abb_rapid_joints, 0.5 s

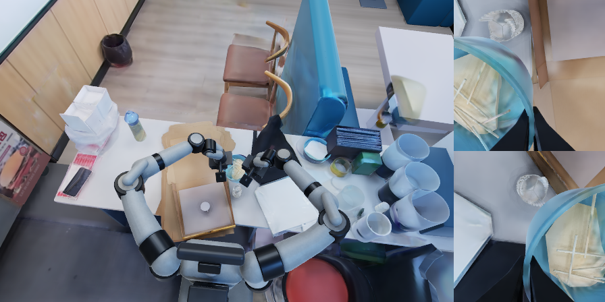R joints -87 58 -77 -103 1 -30 -70, 395 -118 171, -1 19 -98, 45 88 16, 5. L joints -87 37 -74 -93 -5 -35 -69, 416 1 169, 1 -17 -99, -13 98 -17, 3. Camera -101 -42 1186, 51 3 -86, 9 -100 1
T_ROB_R: MoveAbsJ [-87.3,58.1,-76.8,-102.5,1.1,-29.9,-69.6], vmax, fine, tool0;
T_ROB_R: g_MoveTo 4.7;
T_ROB_L: MoveAbsJ [-87.0,37.3,-73.8,-93.0,-4.6,-35.2,-69.4], vmax, fine, tool0;
T_ROB_L: g_MoveTo 3.0;

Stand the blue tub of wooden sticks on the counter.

T_ROB_R: MoveAbsJ [-87.6,58.4,-76.6,-102.5,1.6,-30.2,-70.2], vmax, fine, tool0;
T_ROB_R: g_MoveTo 20.4;
T_ROB_L: g_MoveTo 0.0;
